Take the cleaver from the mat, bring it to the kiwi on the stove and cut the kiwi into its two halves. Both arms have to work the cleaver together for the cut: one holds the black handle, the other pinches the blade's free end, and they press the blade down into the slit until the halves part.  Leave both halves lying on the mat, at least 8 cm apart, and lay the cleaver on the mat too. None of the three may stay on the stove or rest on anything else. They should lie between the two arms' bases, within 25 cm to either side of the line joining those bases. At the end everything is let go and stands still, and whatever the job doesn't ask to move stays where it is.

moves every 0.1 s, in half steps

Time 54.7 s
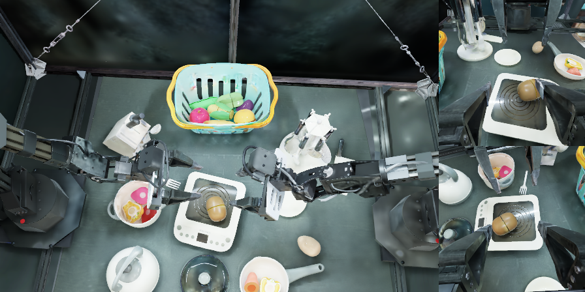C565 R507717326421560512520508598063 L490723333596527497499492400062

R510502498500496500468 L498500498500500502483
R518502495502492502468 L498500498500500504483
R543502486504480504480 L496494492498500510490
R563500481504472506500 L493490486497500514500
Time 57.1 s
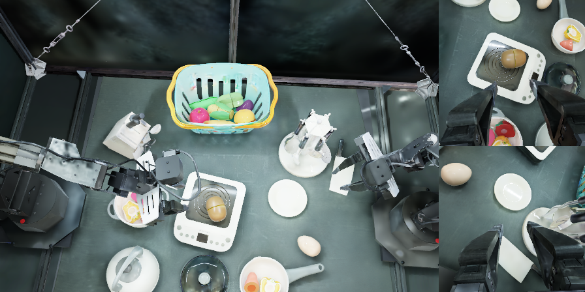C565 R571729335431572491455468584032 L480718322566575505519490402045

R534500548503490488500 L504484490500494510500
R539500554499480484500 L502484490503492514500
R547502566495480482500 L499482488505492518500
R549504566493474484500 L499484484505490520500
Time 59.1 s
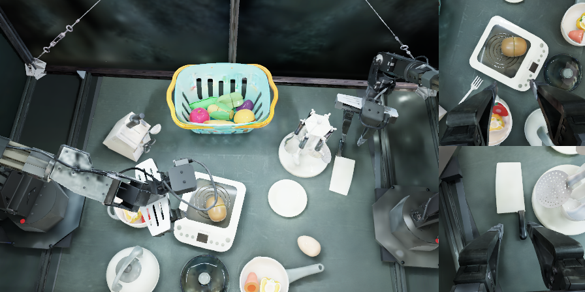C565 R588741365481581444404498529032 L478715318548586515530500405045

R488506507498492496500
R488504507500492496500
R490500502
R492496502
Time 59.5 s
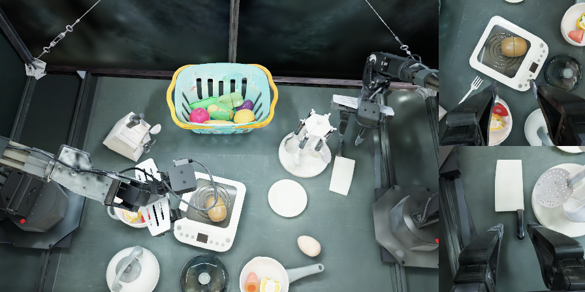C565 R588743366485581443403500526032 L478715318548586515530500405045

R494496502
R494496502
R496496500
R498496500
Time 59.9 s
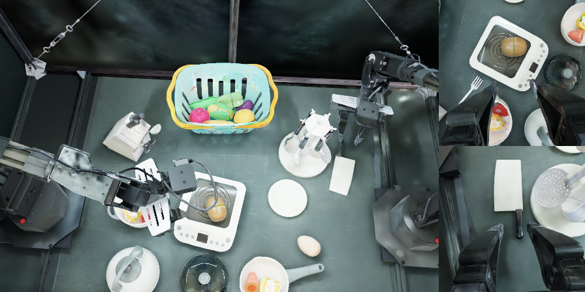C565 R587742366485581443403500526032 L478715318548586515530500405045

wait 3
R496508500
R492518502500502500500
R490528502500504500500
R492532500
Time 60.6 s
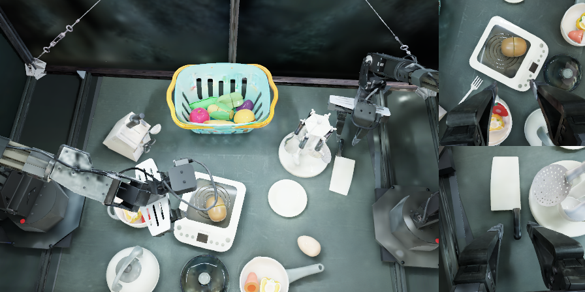C565 R586744366485581444403500526032 L479715318548586515530500405045

R492530498
R494526496498502500500
R498522494
R500522494
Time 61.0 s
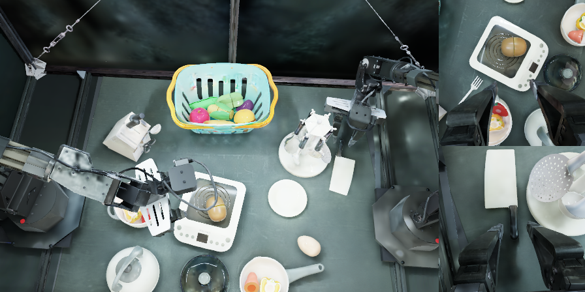C565 R585749367484582444404500528032 L479715318548586515530500405045

R502522494
R502518492
R504514492
R502512490
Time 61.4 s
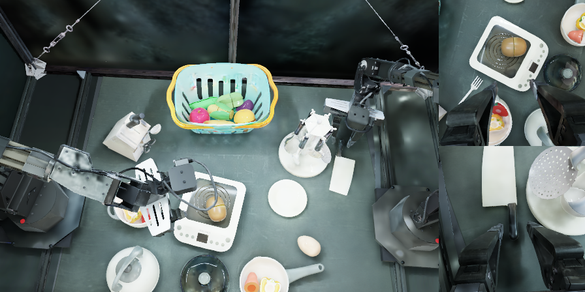C565 R585751368484582445404500528032 L479715318548586515530500405045

R504510490
R504508490
R504506490
R502506490
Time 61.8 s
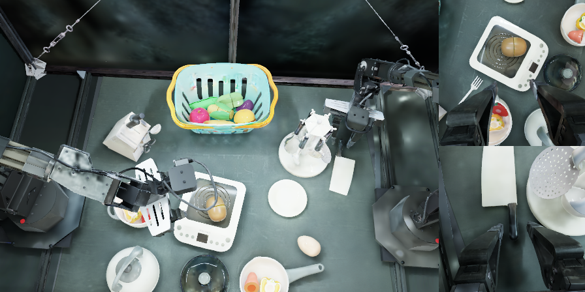C565 R585751368484582444404500528032 L479715318548586515530500405045

R504506490
R502504492
R502502496
hold
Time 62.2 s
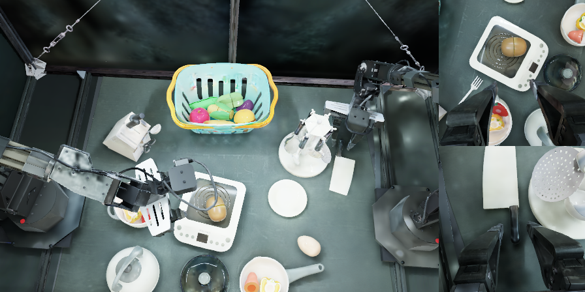C565 R585752366484581444404500528032 L479715318548586515530500405045

hold
hold
hold
R500500500500502500468
R500500502500502500468
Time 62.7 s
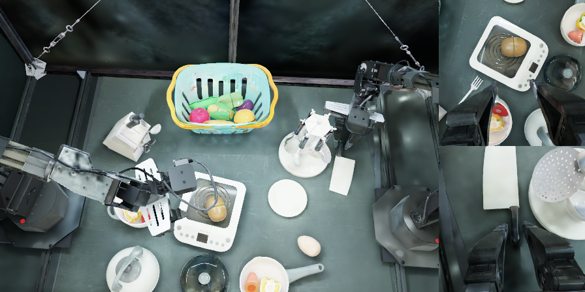C565 R585752366484581444404500528016 L479715318548586515530500405045

R500500502500502500481
R502500502500500500488
R500500502500500500488
R500500500500500500488
R502492500
R504486498
R507464488502502502490
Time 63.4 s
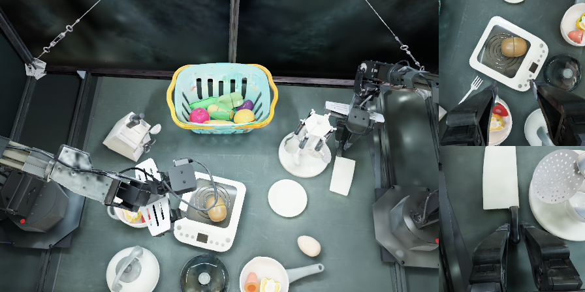C565 R585751366484581443404500527013 L479715318548586515530500405045

R511444479502504504490
R512422455505510512490
R509412434507516520490
R500412422517518525490
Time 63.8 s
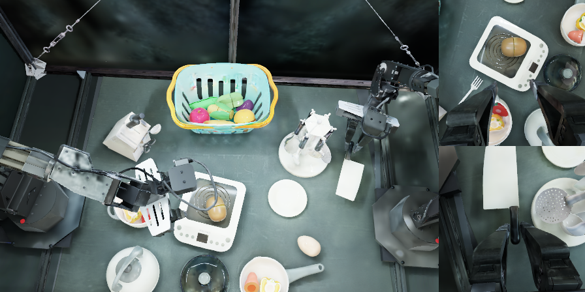C565 R587738357474581447406492533013 L479715318548586515530500405045

R492418420523518527490
R479434431531518527490
R467448443535516526490
R452464452537512524490
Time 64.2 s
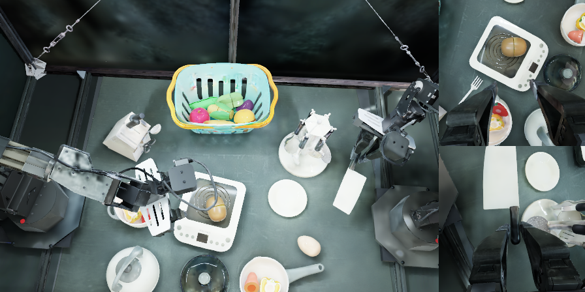C565 R583727346457584467413470539013 L479715318548586515530500405045

R440472455535508524490
R426480457527506525490
R420484464519506525490
R420488468513504523490
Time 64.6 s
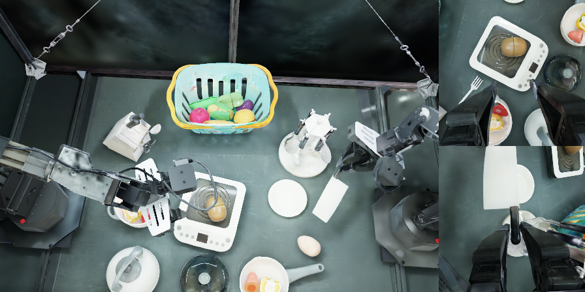C565 R571723339443581483420451535013 L479715318548586515530500405045

R421488470509506524490
R419488470507506522490
R423490471505506520490
R423488471505508520490
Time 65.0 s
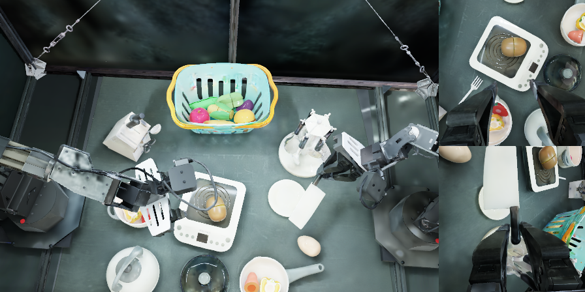C565 R558721334433573489428439533013 L479715318548586515530500405045

R421488472505510520490
R439492479503510514490
R441494481505512514490
R439492485509514516490
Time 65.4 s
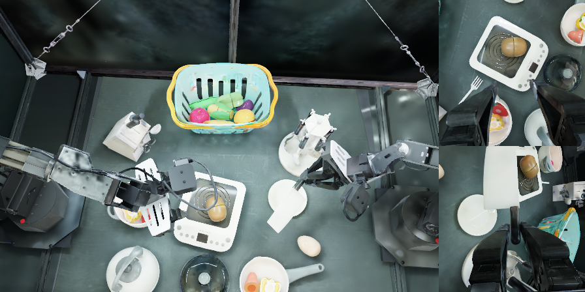C565 R547719331425566496437431534013 L479715318548586515530500405045

R437488483517516519490
R441490485521516519490
R448490492523518519490
R454492496525518519490
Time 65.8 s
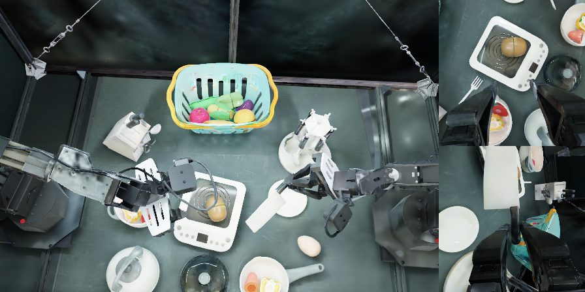C565 R537717328418557511448420530013 L479715318548586515530500405045

R456490496527520519490
R456490494527520519490
R456490494529520521490
R456488494529520523490
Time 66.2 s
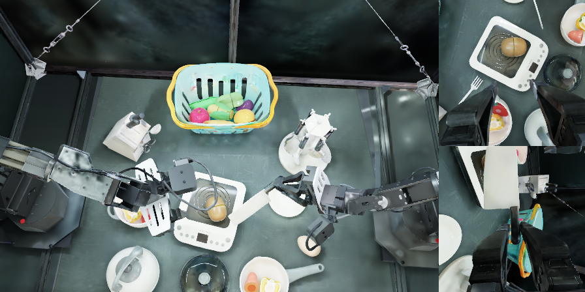C565 R530716328415545530461411522012 L479715318548586515530500405045

R454480494531518525490
R450476492533518527490
R446478490533518529490
R445482486531518527490
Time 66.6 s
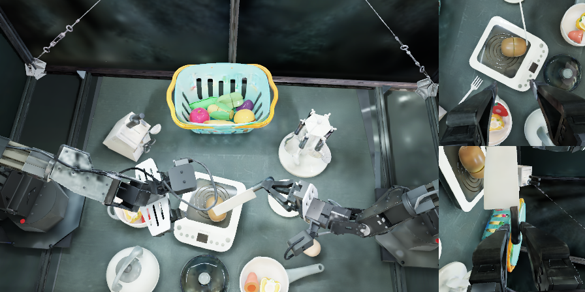C565 R524716328416529545472405509012 L479715318548586515530500405045

R459484486521512521490
R465490486513508515490
R469496487507506512490
R469498487506506510490
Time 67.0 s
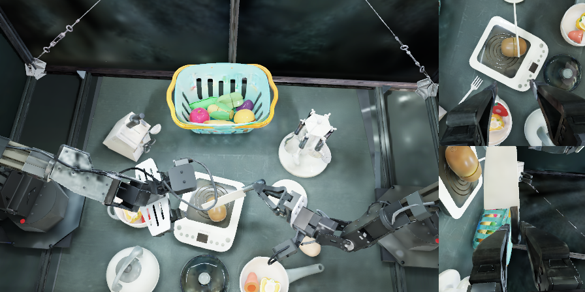C565 R519717328418518554478402500012 L479715318548586515530500405045

R473496487504504510490
R475496485504502510490
R479492487502502510490
R479492487502502510490
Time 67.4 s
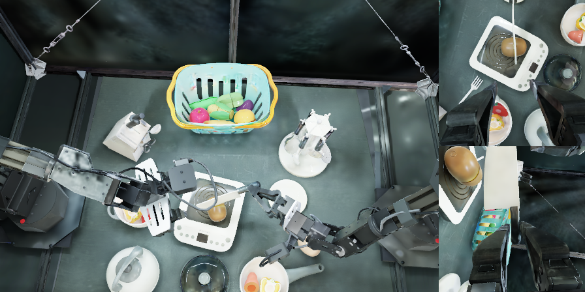C565 R516718327419515557480402498012 L479715318548586515530500405045

R479494487502502510490
R481494487502500510490
R485490487500500508490
R489486486500498508490
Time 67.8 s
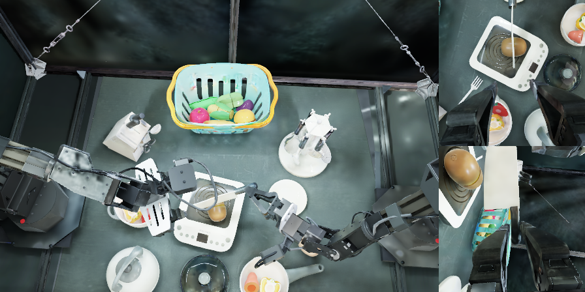C565 R515719327420513559481402496012 L479715318548586515530500405045

R489486488500498508490
R491488488500498506490
R489486488498498506490
R491488488498498506490
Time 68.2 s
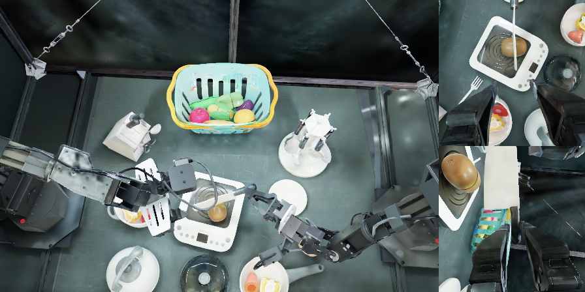C565 R514718326420512558482402496012 L479715318548586515530500405045

R496492496
R498496498
hold
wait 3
R500502500 L504512500
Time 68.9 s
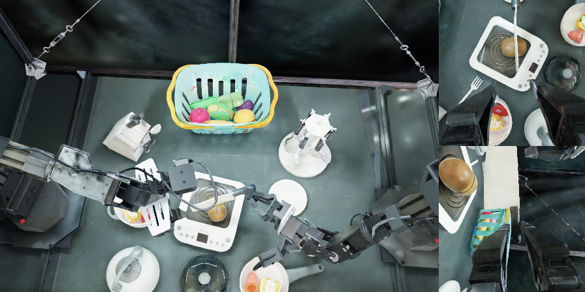C565 R513717325419511558484401497012 L479715318548586515530500405045

R498506500 L508522498
R498510500 L516538497
R498512500 L516550497
R498510502502502500490 L514540497
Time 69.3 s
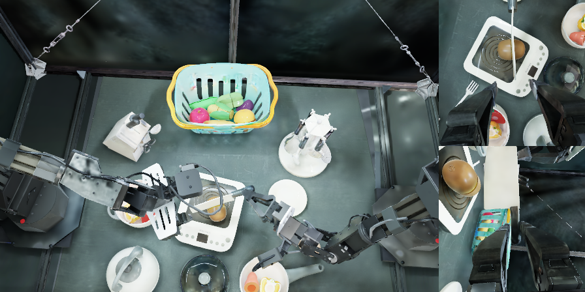C565 R513719325419511558484401497012 L481720317549586515530499405045

R500508502 L514534501
R500508502 L514530503
R500506502 L512528505
R500504500 L508520510
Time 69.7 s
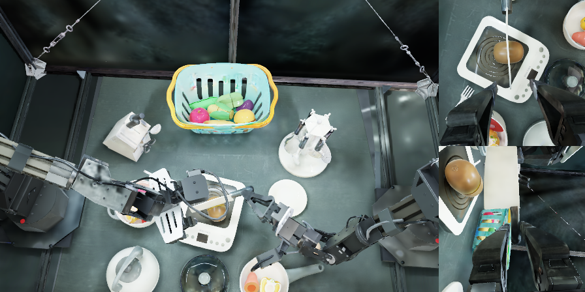C565 R512720325419510558484401496012 L484725317549586515529500404045

R500504502 L509516512
R502504502 L511514512
R502504502 L510514510
L510508510
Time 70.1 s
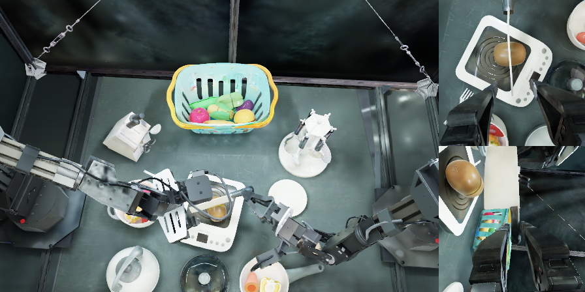C565 R512720325419510558485401496012 L486728317548587515529500404045

L510504510
L510502508
L510500508
R502504502 L508498506
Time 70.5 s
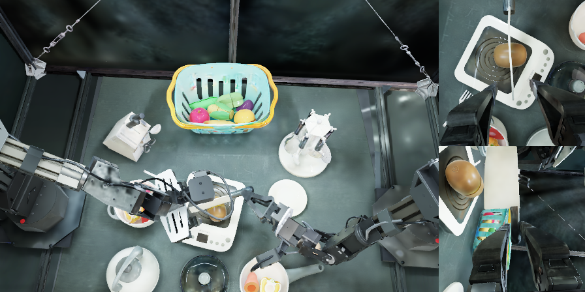C565 R512720325419510558485401496012 L486729318548587515529500404045

R502504502 L506496506
L504496504
L504496506498500500460
L504496506498500500460
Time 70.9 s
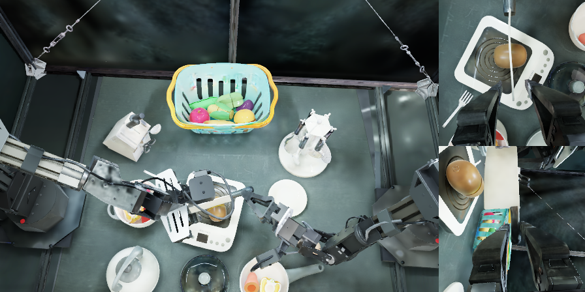C565 R512720325419510558485401496012 L487729318548587514530500404021

L504494504500500498469
L502496502500500498489
hold
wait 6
R500504502 L500504500
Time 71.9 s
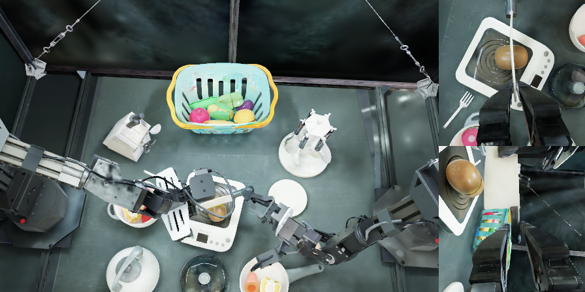C565 R512720325420510558485401496012 L487729318548587514529500404002

R498508502 L498508502
R498516502 L500514502
R500522500 L500520504
R500526502 L500524504
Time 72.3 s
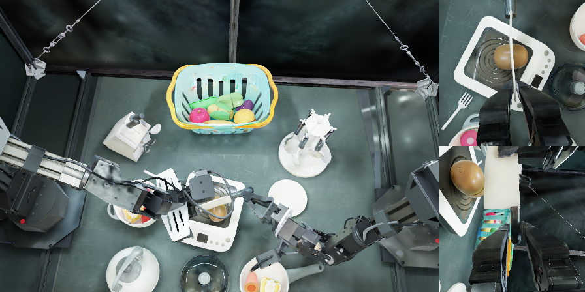C565 R512723325419510558485401496012 L487731318548586514529499404002

R500526502 L500526504
R500526502 L500526504
R500526502 L500524502
R500524500 L500524504
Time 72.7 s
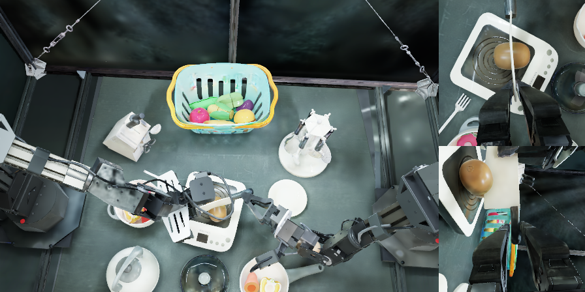C565 R513725326419509559485401496012 L487733319549586514529499404002

R500526500 L498526502
R498526498 L498526502
R498520498 L498522502
R498518498 L498522504
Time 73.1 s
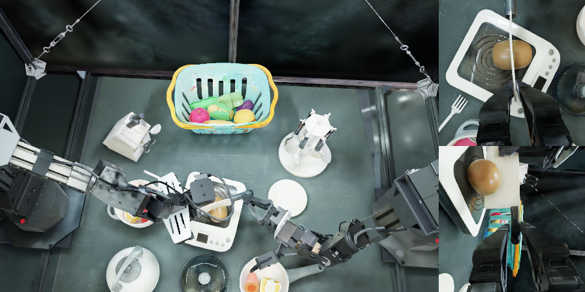C565 R513729326419509559485401495012 L487737318549586514530498405002

R498516498 L498520504
R496514498 L498518504
R496514500 L496516504
R496512498 L496512504
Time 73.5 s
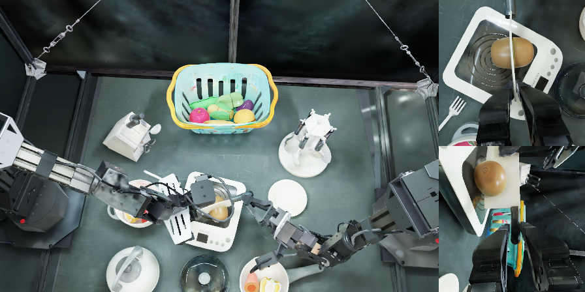C565 R513731326419509559485401495012 L487739318549586514530499405002

R496506500 L498510504
R498504498 L498506504
R498504500 L498506502
R496502498 L496506504
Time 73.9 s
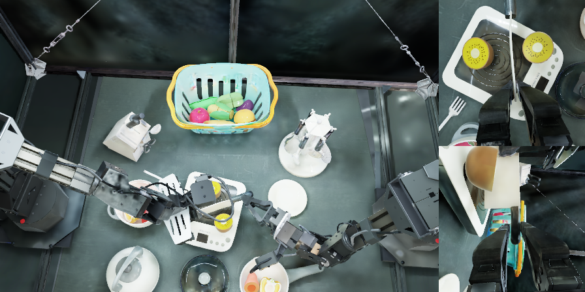C565 R513731326419509559485401495012 L487739318549586514530499405002

R498502498 L496506504
R496502498 L498504502
R496502498 L498504502
L498504502
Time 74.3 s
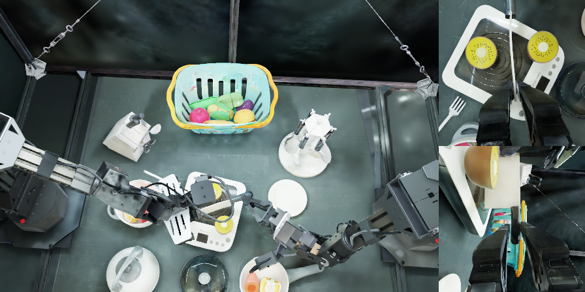C565 R513732326420510559484401496012 L487739319549586514530499404002

hold
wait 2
L500500502502500502521
R498496498 L500500500500500502521
L500500500500498500515
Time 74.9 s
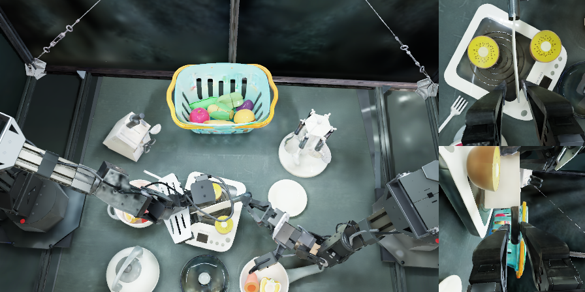C565 R512732326419511558484401496013 L487740319548586515530500405020

L502500496
L502500494
L500502494
L500498494
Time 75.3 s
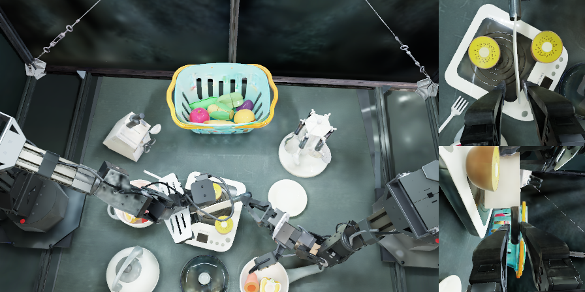C565 R512732326419511558484401496013 L487740320548586515530500405021

R504490500 L496488494
R508486502 L492478492
R514466503500502498490 L484458491
R520450505 L480442491
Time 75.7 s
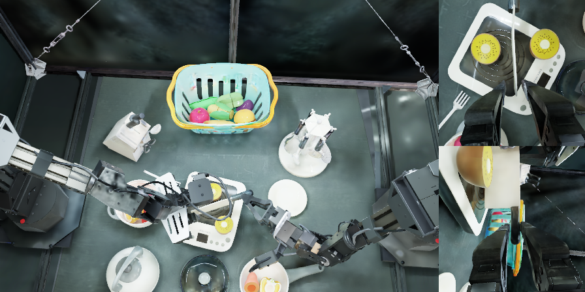C565 R513728326420510559484401495013 L485736319547587516531500405021

R528444505500502496490 L482438491
R532440505498504494490 L480442491
R538450504489510484490 L486460493
R542460506481514479490 L492472494
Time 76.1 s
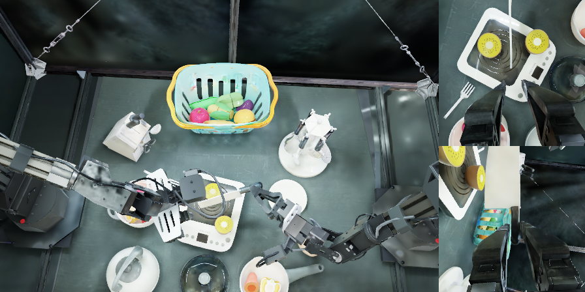C565 R518719328424517563477403498013 L482728318547587515531500405021

R544476504471516475490 L500486500500498500540
R542480504463514476490 L504492504500494500540
R536480500455510478490 L510496508498484502527
R534478500453508482490 L515500511498478502507
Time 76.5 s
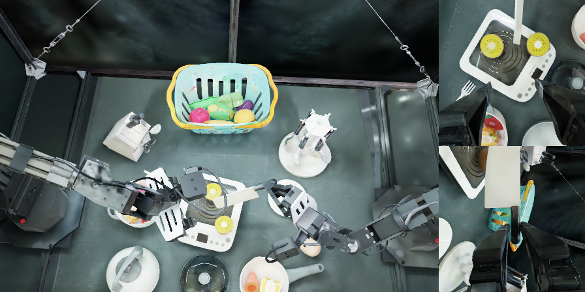C565 R527716328433542562461410519012 L483727318546587517537499407061

R534480504451506486490 L515504515498476504500
R536480506450504490490 L515504517498474504500
R540482506450500492490 L515502519498474502500
R542480508452498494490 L515504523498474504500
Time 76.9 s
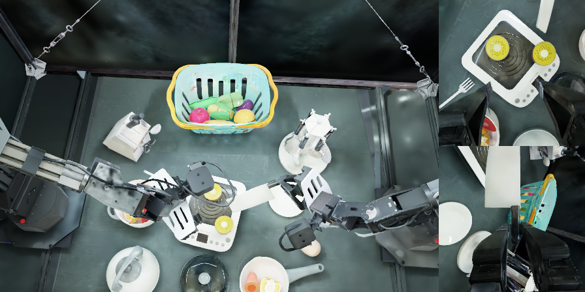C565 R535713329439563548454422542013 L485728320541588522550498414061

R544486506458498496490 L515502523500472504500
R548492508464498496490 L515504523500472504500
R554504508470498493490 L515502521498472502500
R560512509472500491490 L515504523498474504500
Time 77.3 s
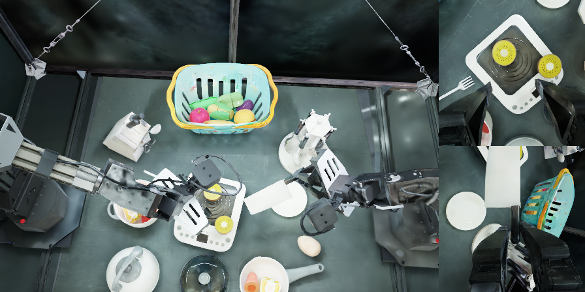C565 R543711330440572535449432553013 L487728322536589527562499422061

R565520511473500487490 L515502523498472504500
R565524511473500483490 L515502523498472504500
R571532513473504479490 L513504523500474504500
R573536513471506477490 L513502523500474502500
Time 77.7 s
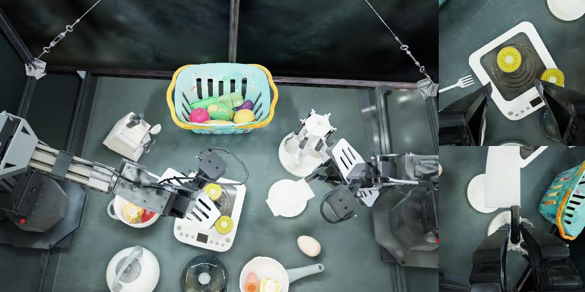C565 R556714333449583522441448561013 L490729325528591531575499434061

R575538513465508480490 L511502520498476502500
R575538513461512484490 L509498518498480502500
R573538515458518494490 L507500516500486502500
R571538513456524502490 L505498514500490500500
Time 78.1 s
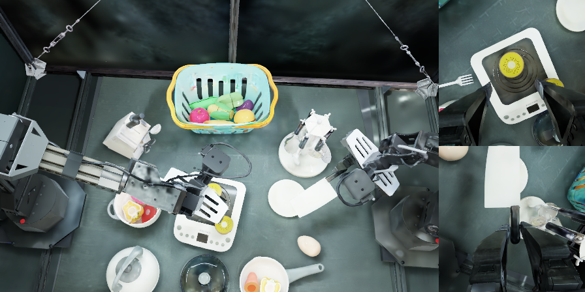C565 R570719335458590506440466572013 L491730326524591533581500442061

R563540513458526510490 L502498510
R557546511460524512490 L500498510
R544556510460510508490 L500498508
R530560509460498504490 L498496508
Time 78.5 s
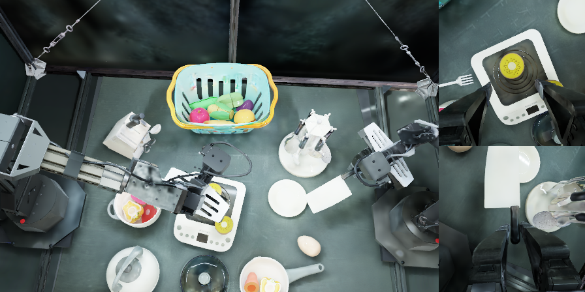C565 R580727338454588492446480582012 L492730327523591533582500443061

R516546505470496501490 L500496506
R508542500474488501490 L500498506
R504540500476482501490
R504538504476482499490
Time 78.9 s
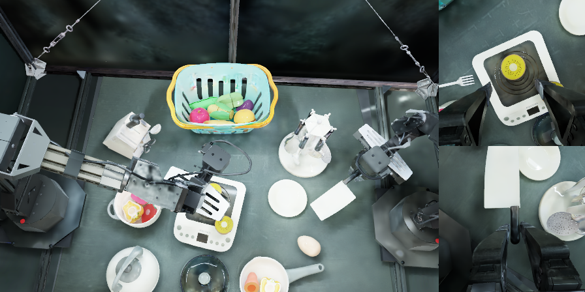C565 R583734338457586474437492577012 L491730328523591534583500444061

R500528510480486501490
R500524510484488503490
R500520510488490505490
R498518508490492504490
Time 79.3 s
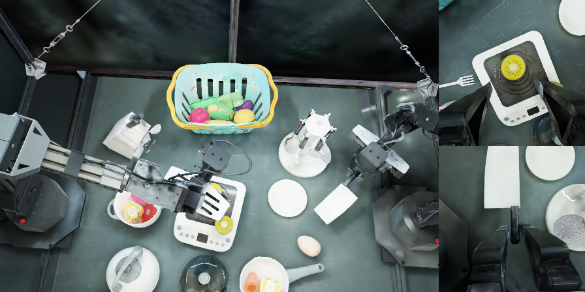C565 R584738339459584463430498571012 L492729328523591534583500444061

R498514508490494504490
R498516508490494502490
R500516508490494502490
R498510506494496504490
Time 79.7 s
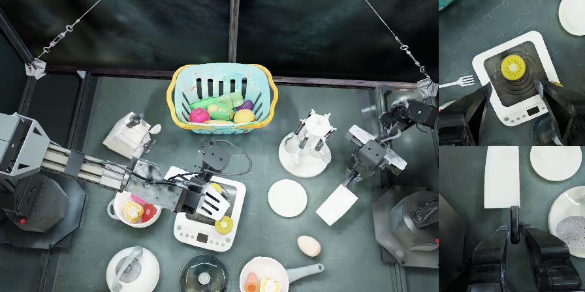C565 R584740339461581457426500567012 L492729328523591534583500444061

R498506504
R498502504
R498502504
R498502506
